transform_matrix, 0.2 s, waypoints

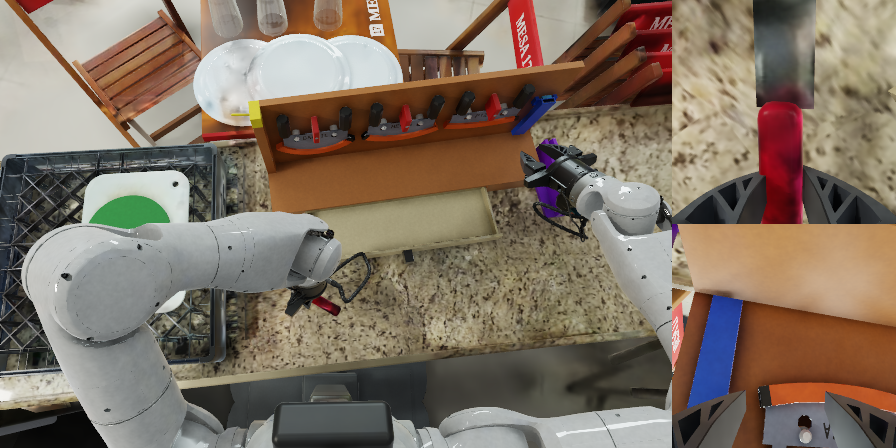R 555 -427 175, 78 25 -58, -35 93 -6, 43. L 266 44 61, -14 0 -99, 86 -49 -12, 25. Camera 137 4 974, 30 -1 -95, 0 -100 1
right matrix: -0.524 -0.353 0.775 0.555 -0.254 0.933 0.253 -0.427 -0.813 -0.064 -0.579 0.175; gripper: 0.043
left matrix: 0.488 0.862 -0.140 0.266 0.870 -0.492 0.004 0.044 -0.066 -0.124 -0.990 0.061; gripper: 0.025

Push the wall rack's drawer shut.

right matrix: -0.531 -0.461 0.711 0.506 -0.344 0.884 0.317 -0.387 -0.775 -0.077 -0.628 0.163
left matrix: 0.218 0.966 -0.139 0.269 0.973 -0.227 -0.052 0.010 -0.082 -0.124 -0.989 0.040; gripper: 0.000
